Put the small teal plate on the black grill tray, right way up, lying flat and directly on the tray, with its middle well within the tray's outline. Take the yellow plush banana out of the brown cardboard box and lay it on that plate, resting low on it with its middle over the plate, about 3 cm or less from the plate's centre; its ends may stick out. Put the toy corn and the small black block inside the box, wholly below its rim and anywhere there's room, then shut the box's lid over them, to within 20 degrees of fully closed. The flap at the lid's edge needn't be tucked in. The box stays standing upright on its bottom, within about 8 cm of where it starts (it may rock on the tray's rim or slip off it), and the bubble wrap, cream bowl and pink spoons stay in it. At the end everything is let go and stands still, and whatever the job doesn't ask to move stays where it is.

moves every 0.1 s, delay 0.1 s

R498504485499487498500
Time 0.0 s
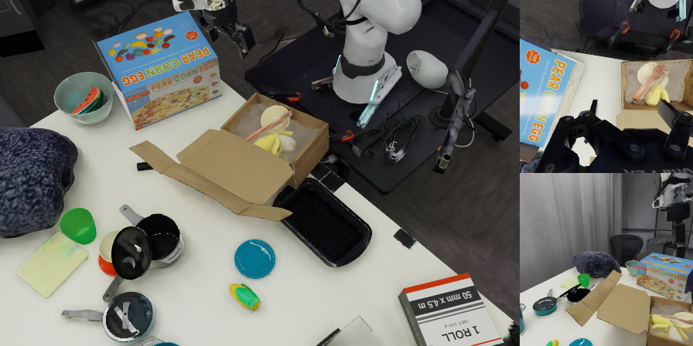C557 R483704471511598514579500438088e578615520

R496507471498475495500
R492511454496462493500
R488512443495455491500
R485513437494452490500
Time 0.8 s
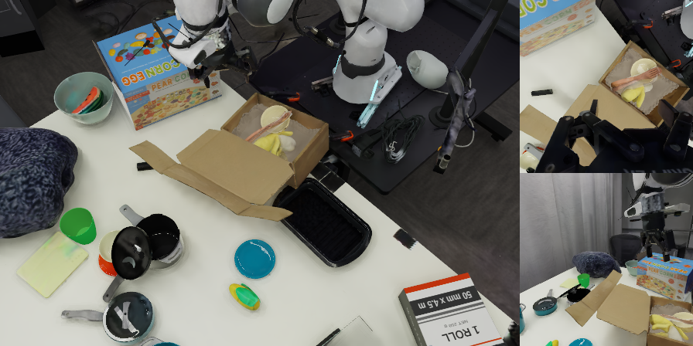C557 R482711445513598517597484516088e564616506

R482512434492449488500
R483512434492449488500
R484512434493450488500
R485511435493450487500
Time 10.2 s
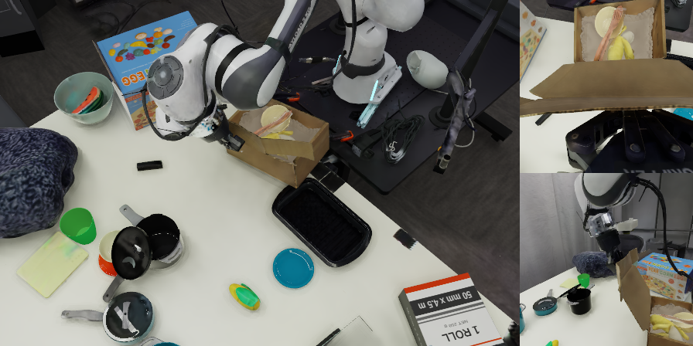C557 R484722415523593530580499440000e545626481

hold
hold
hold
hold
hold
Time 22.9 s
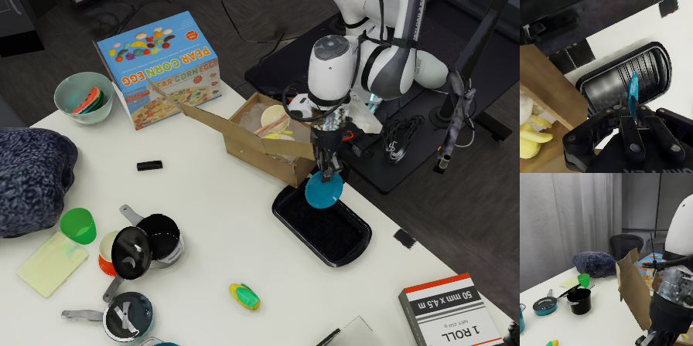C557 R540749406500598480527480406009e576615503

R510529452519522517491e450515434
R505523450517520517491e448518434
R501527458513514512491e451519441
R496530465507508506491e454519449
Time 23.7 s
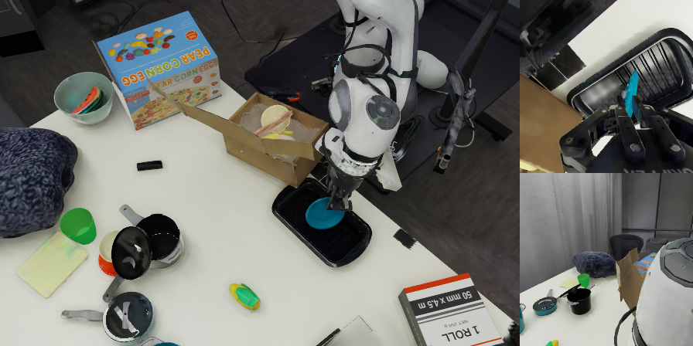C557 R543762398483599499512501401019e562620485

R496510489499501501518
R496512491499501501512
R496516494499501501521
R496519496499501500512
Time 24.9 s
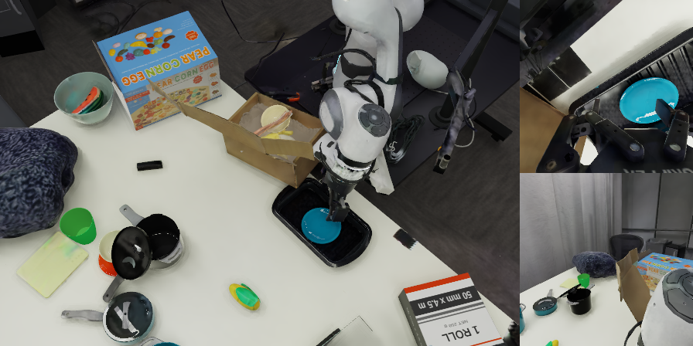C557 R542771402484599499512501401082e557622481

R497501490
R497501490
R497501490
R497501491
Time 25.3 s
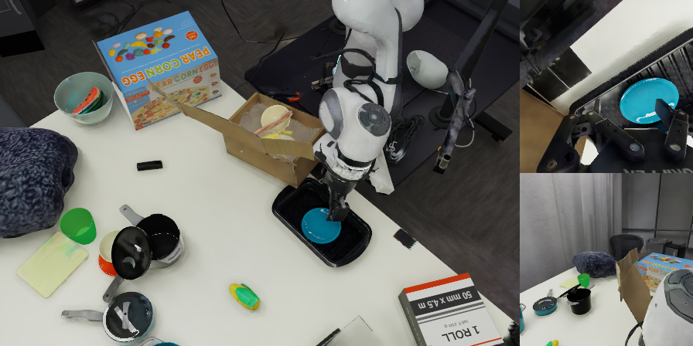C557 R542771402483599498511500401081e557622481

R498501491
R499501492
R500502495
R500502498
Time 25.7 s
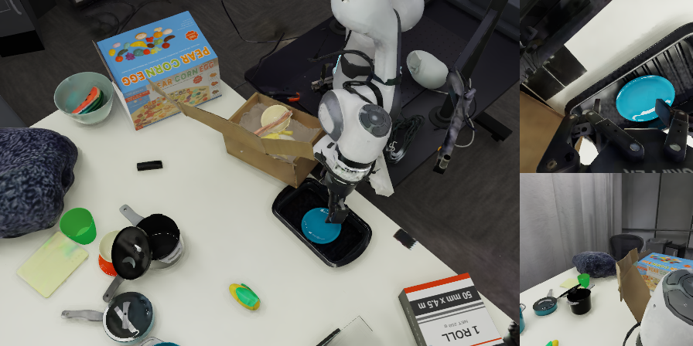C557 R542771400483598497511499401081e556623480

hold
hold
hold
R499498501
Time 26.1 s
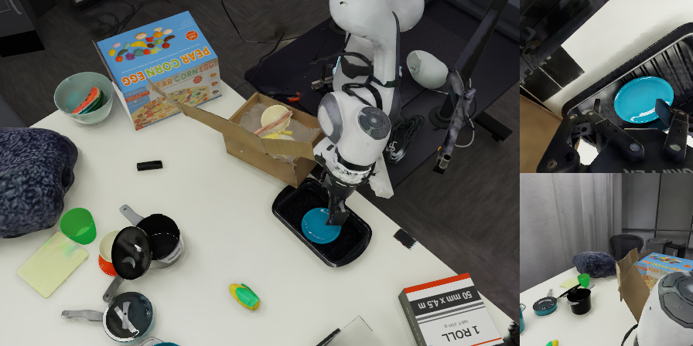C557 R542772399483599498511500401081e556623479

R499498501
R499498501
R499498502
R499498502
R499498502
R500498501
R500498501
R500498501
R502487501
R504475501
R502455508498499496500
R499442516496499492500
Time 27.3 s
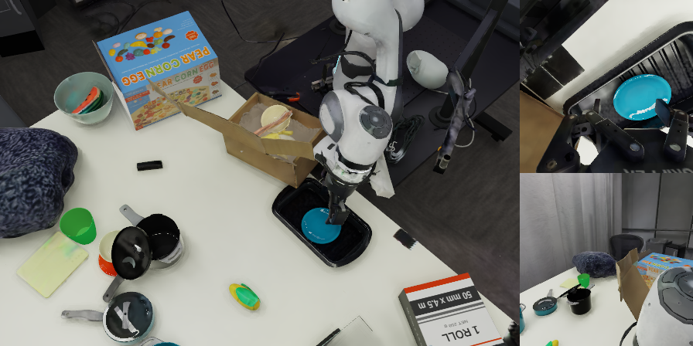C557 R543768398484599498510499401081e559621483

R495449520495498493500
R486444534493497492500
R481441545492495490500
R477438551496489493500
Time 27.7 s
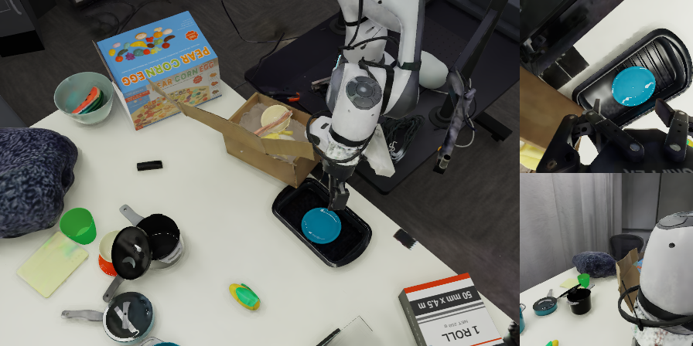C557 R541752403496600493511493401081e572616497

R473433553499484499500
R463450560502469503500
R455469566504456504500
R444497569504450502500
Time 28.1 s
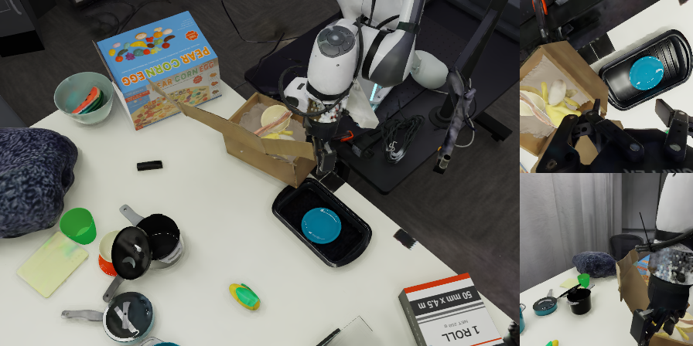C557 R532736415498600494530494405081e583615511

R437518568505448501500
R439533556505456499500
R442540545505463499500
R458546523504477499500
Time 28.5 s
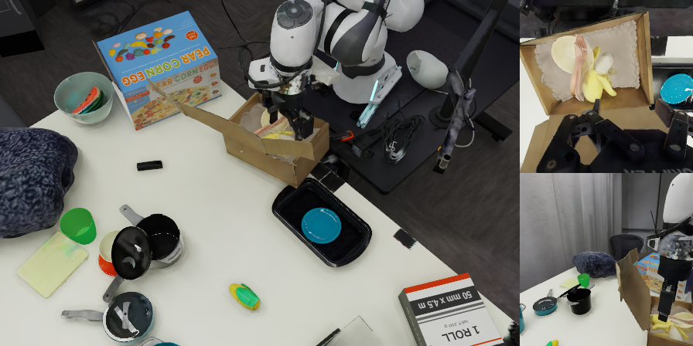C557 R513738437500600498573499432081e581615516

R473551507502488500500
R485541498501494500500
R490528496501496501500
R491515497500497501500
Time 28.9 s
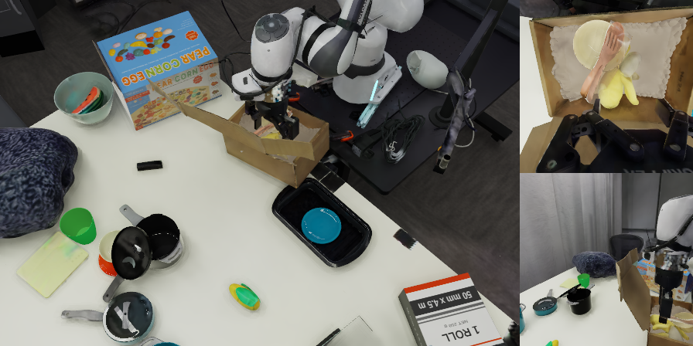C557 R508749439501600500579499439081e573615510

R491506497
R491503496
R492503496
R493503498
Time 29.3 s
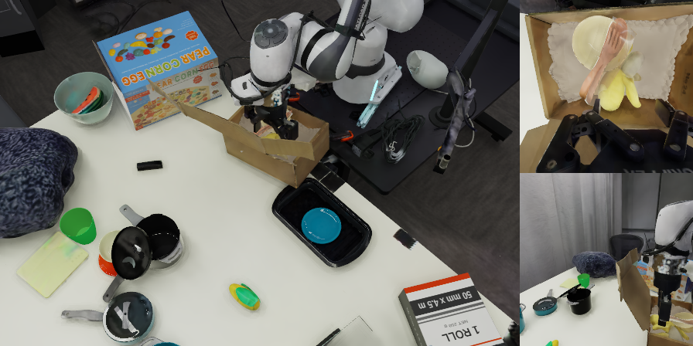C557 R507750439501600500580500440081e571615508

R495504500
R496503501
R497502501
hold
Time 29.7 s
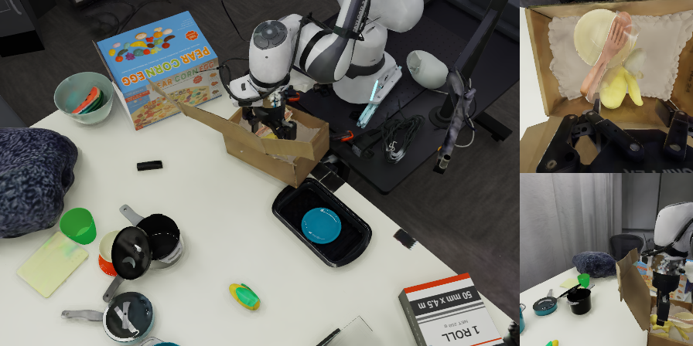C557 R506751438500600500581500441081e570615507

hold
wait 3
R501510500
R501522500
R501532501
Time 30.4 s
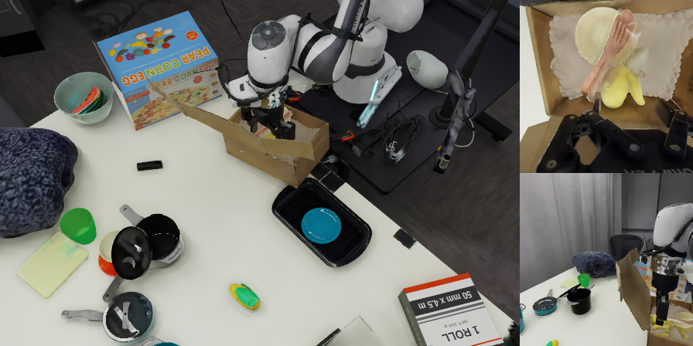C557 R505752438500600500581500441081e568615506

R502538502
R502536503
R502531503501501500500
R502520502
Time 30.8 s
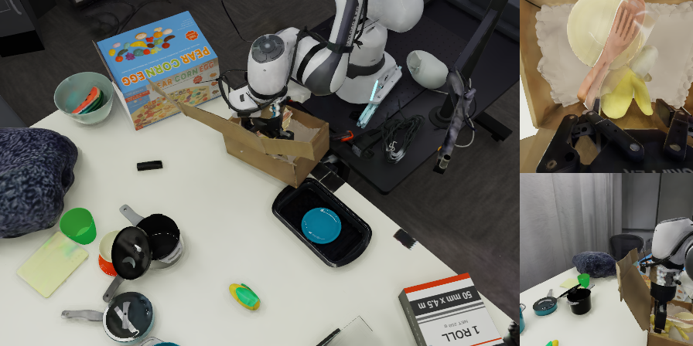C557 R505761438500600500581500441081e563616501

R502511502
R502504501500502500460
R502501501500502500460
R502500501499502501460
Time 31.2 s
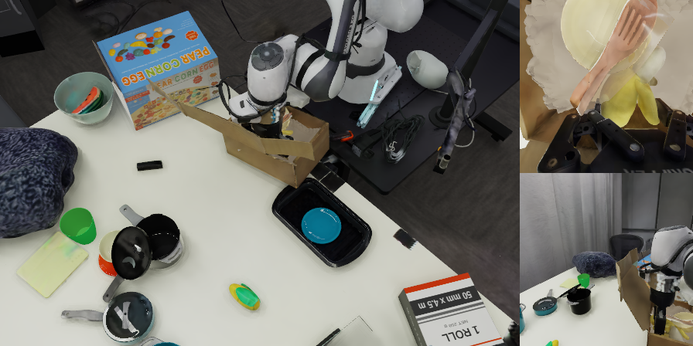C557 R505765438500600501581500442068e560617498

R502500501500502500460
R503500501500502500460
R503500501500502500460
R503500501500502500460
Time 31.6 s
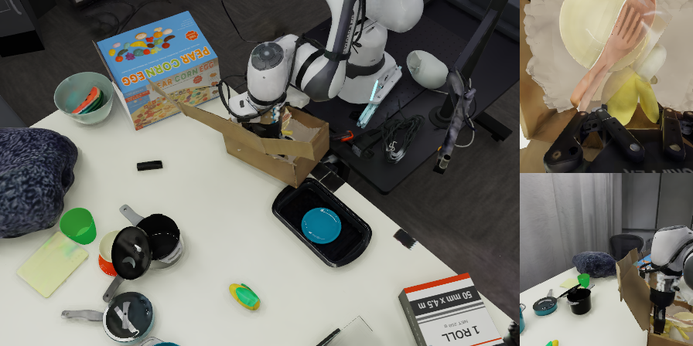C557 R505765438500600500581500441062e560617498

R503500502500501500460
R503500502
R502500502
R502500502
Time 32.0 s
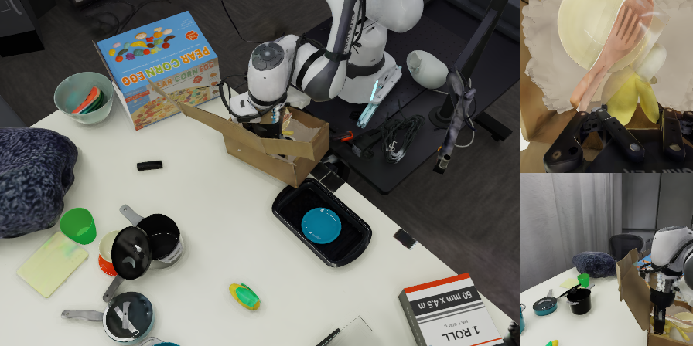C557 R505765438500600500580500440062e560617498

R502499502
R501499501
hold
hold
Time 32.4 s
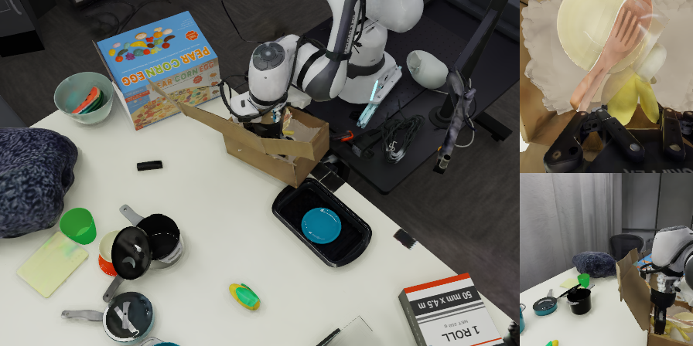C557 R506765438500600500580500440062e561617498

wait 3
R501491499
R503483499
R505475499
R507469500
R509466501
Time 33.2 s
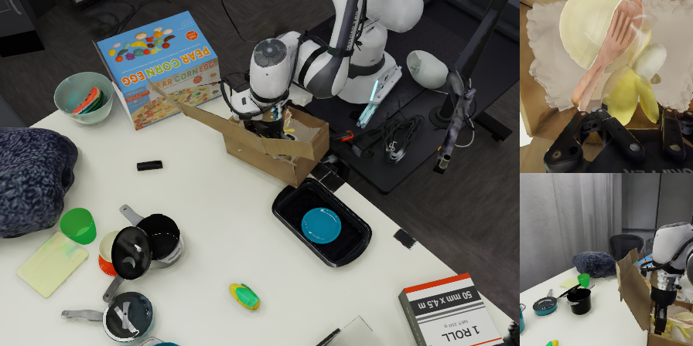C557 R506761438499600500580501440062e564616501

R511465503
R518461507
R523457511
R533448510498501498490
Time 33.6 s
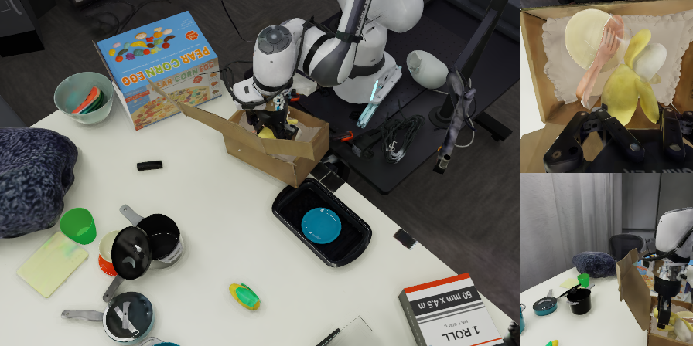C557 R509751440499600501580502440062e573615510

R540439508497502498490
R546438483494512498490
R550440459491522498490
R555463440489535498490
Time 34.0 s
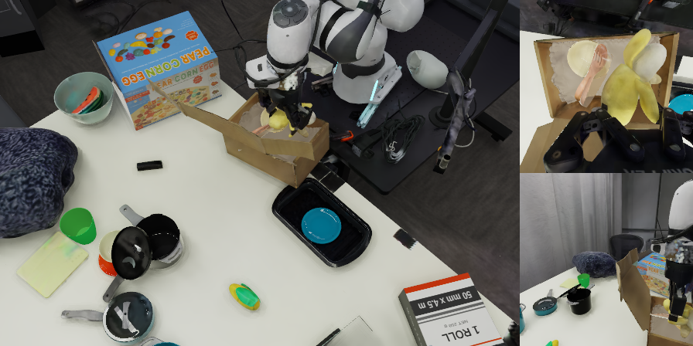C557 R519735438499600497574499433062e585616521

R557486430489545498490
R552514428489551496490
R545535426488554495490
R532559432490552496490
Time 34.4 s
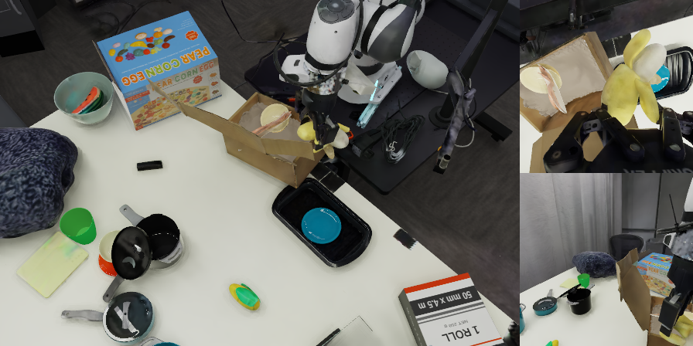C557 R534733420493599486535490407062e590617520

R520577437493549497490
R510583438500540502490
R508574441504530503490e393511403
R506561438504524504490e387520415
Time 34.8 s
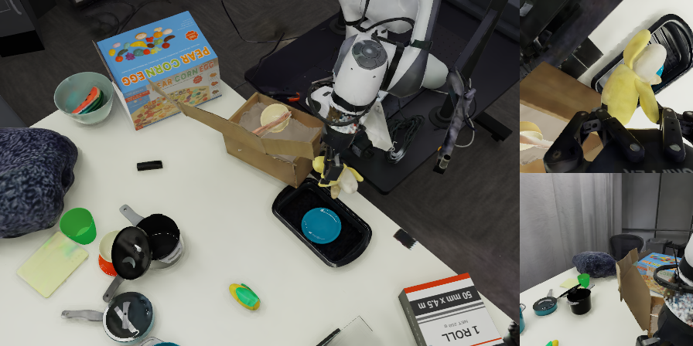C557 R539752410482598489498489401062e580616502

R497552432508516499490e379531421
R488549430512510494490e377544424
R486547444509506491490e396543438
R488546462505502490490
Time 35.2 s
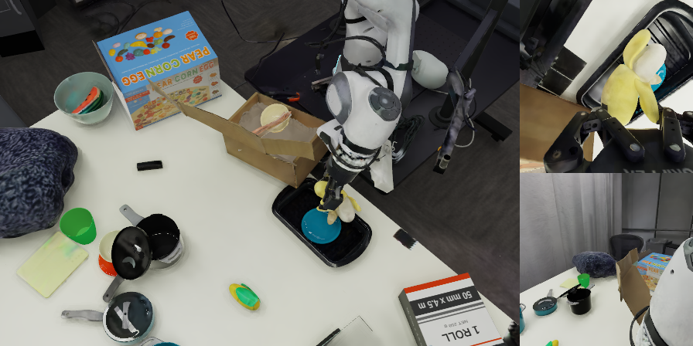C557 R538762397478598499488497401062e560620486

R493537480502501492490
R497524490502501495490
R500511491501501498515
R499503490500500499515
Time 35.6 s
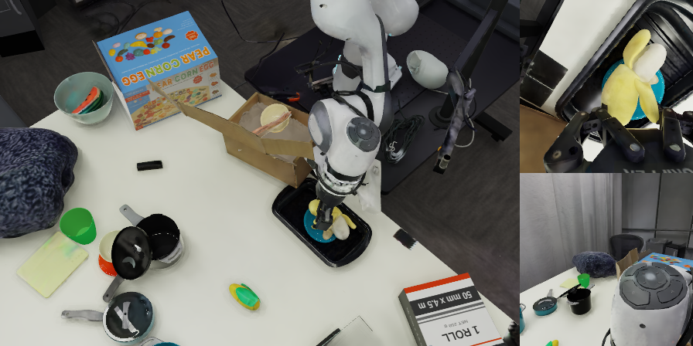C557 R537771394485599501487499401062e546626479

R498502491500500500515
R498502491500500500509
R499503492
R499504495
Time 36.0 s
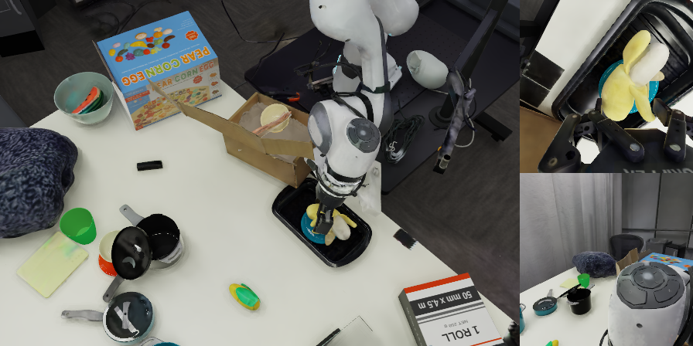C557 R537770392485599500487498401077e545627478

R499504498
R499503500
hold
hold
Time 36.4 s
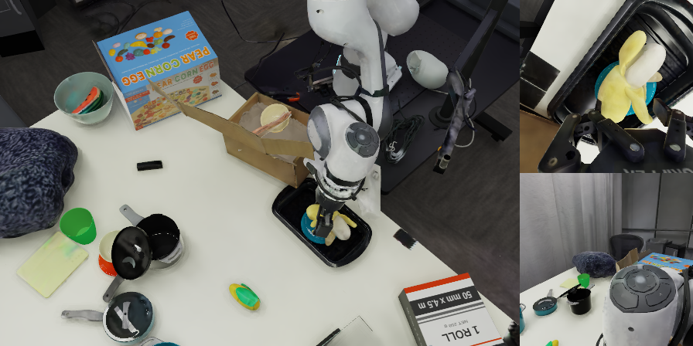C557 R536772392485599501487499401077e544628477

hold
R500498501
R500498501
R499498501
R499498501
R499498501
R499498501
R499498501
R499498501
R499498501
R499499501
R500499501
hold
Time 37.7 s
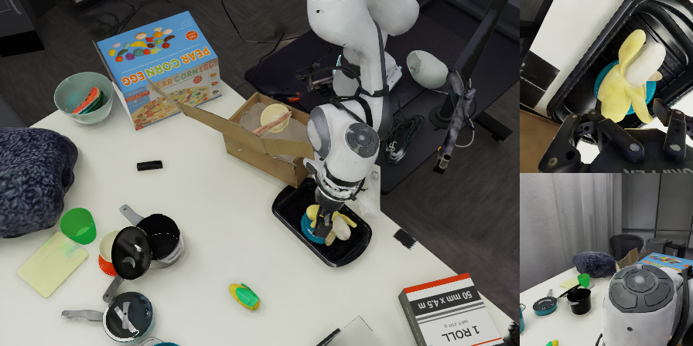C557 R536771392485599501487499401077e545628477

hold
R501500502
R502492502
R504483502
R505474502
R507466504
R506454513498496500467
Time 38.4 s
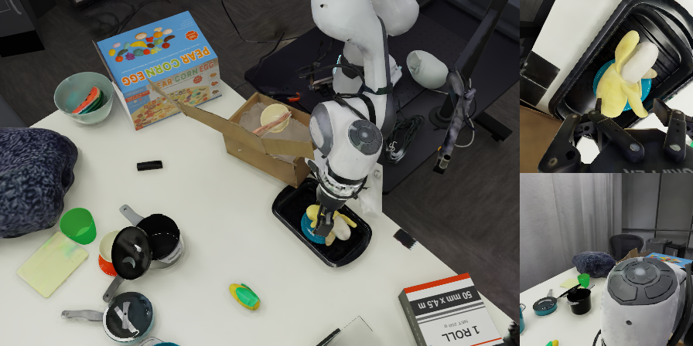C557 R537767391484599501486499401077e547626479

R504444521497493500467
R498443536494488502471
R492453538493488505481
R484452551489484509491
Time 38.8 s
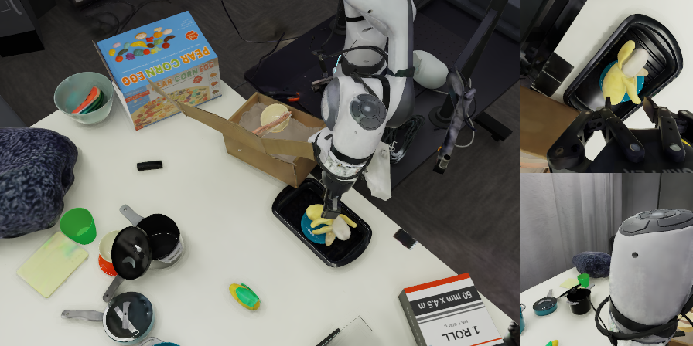C557 R540752395489599497493496400043e565619491

R473447559490477509500
R464437563490471508500
R452427556493467505500e555506580
R447424549498464501500
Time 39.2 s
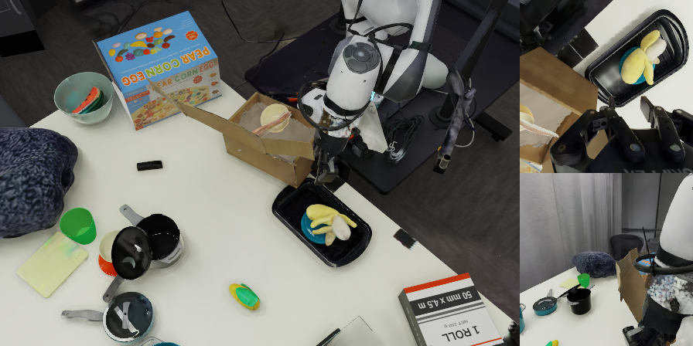C557 R530737411485598487517489402043e588616508

R445428538502465497500
R444434528504466494500
R439439517505468492500
R433443511506470492500
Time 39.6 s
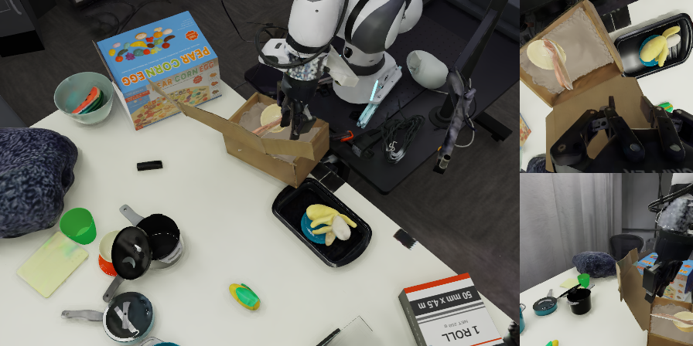C557 R514714423492599485547491412043e592617521

R424449506506473491500
R417455502507475491500
R409464497508478490500
R402472494509480489500
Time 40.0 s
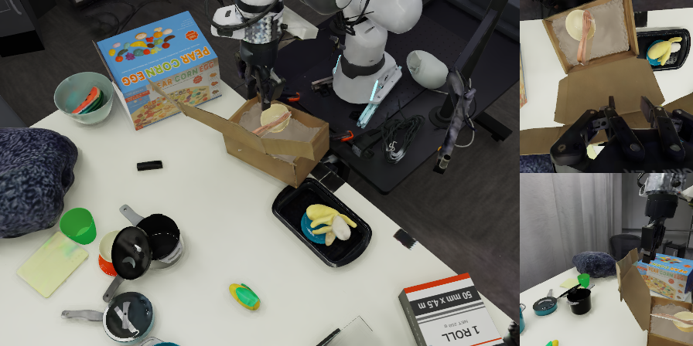C557 R495697428502599489565490425043e580616516

R396488489510483488500
R390502486510485488500
R390527484510489488500
R392548484511493488500
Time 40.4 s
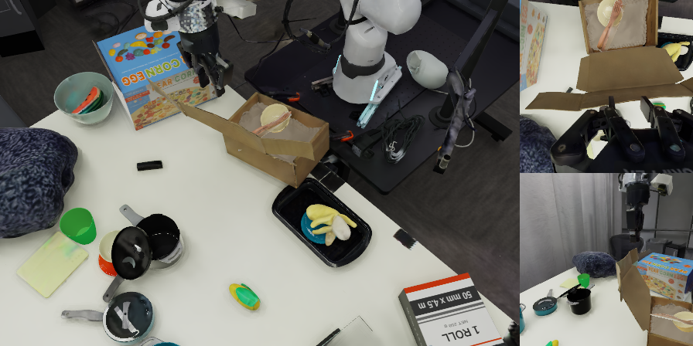C557 R469692427513599497574489433043e558618501

R404569488511497489500
R414583493510501489500
R427590499509504491500
R436591504509506492500
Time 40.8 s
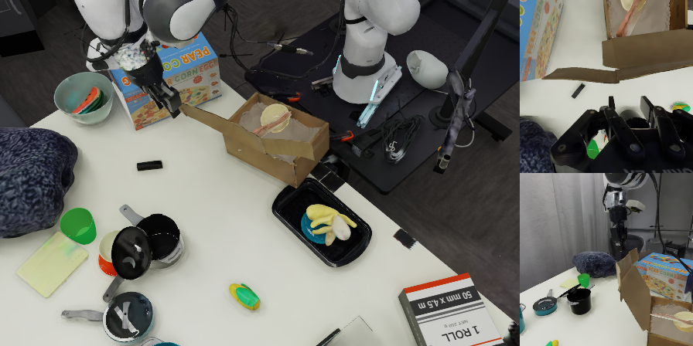C557 R447712426523597506571488431043e533631485

R443590508509508493500
R448589510509511494500
R453590512509514496500
R456592515509517498500
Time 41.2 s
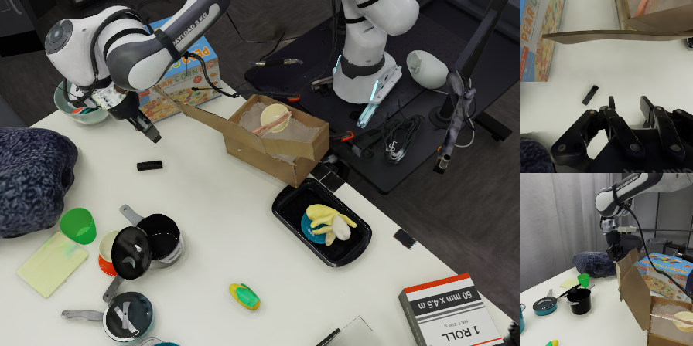C557 R434736429530595512563490423043e518647478

R461592516509520500500
R463592517509523502500
R472580513506520504500
R481567509504516504500
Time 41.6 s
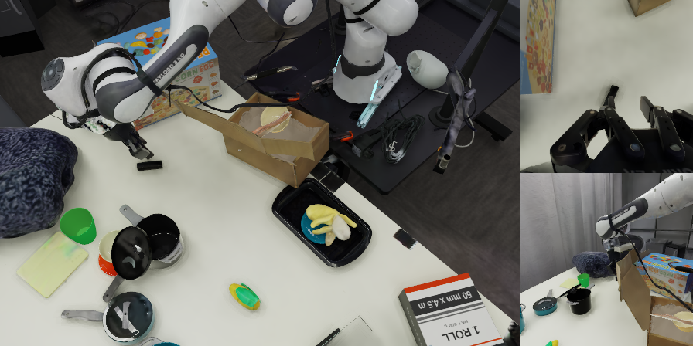C557 R427760436533593515546498411043e509661475

R488544503501510503500
R491525499499506502500
R493513498498503501500
R493510498498502501500
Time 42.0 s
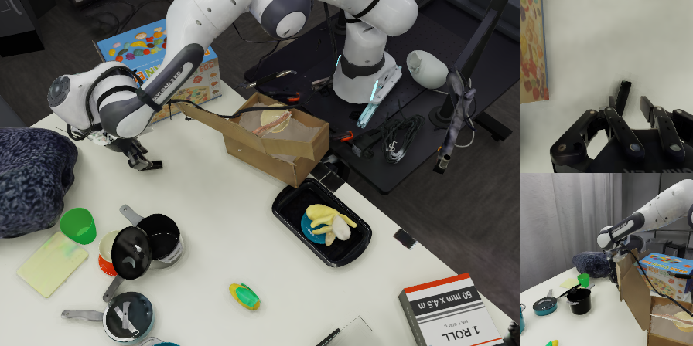C557 R425769437532593516540502408043e506667475

R494510498
R495511499
R495511499
R496510500
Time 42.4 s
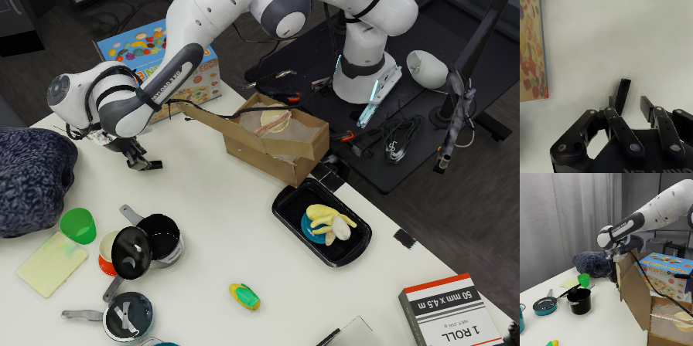C557 R424769436532594514539501408043e506667475

R497508500
R498504499
hold
R499498499
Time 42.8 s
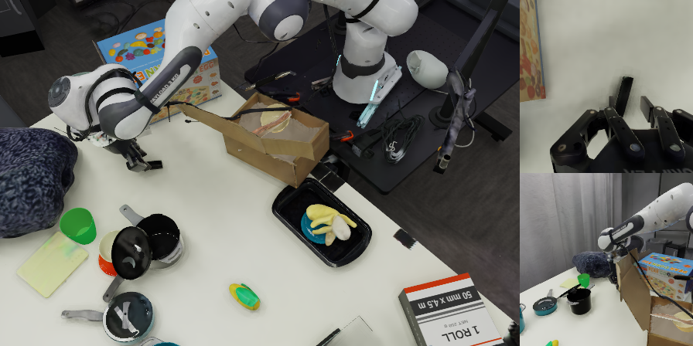C557 R424772437532594513538500408043e505669475

R500498499
hold
R502499501
R502500501
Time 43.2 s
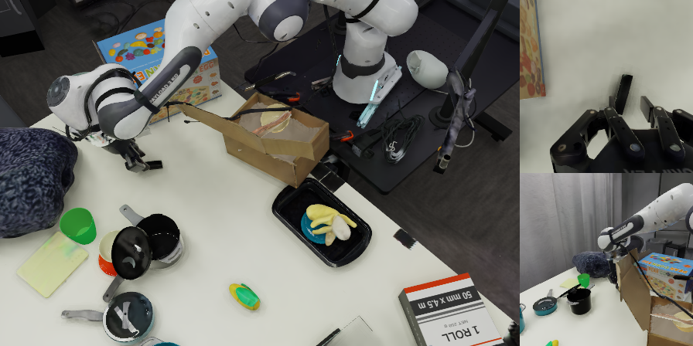C557 R423772436531594513538500408043e505669475

R502500501
R502500501
R502500501
R502500501
R504508503
R506516506500501500500
R507520507
R506522508500502500500
R504515506
R502509504
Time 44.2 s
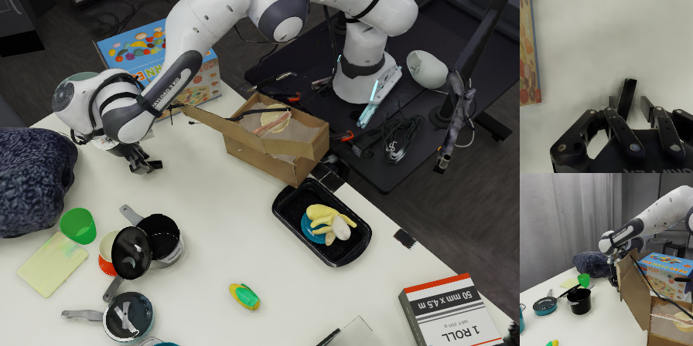C557 R425777438533593514538501407043e505670475

R500503502
hold
R499500500499501502460
R499500500499501502460
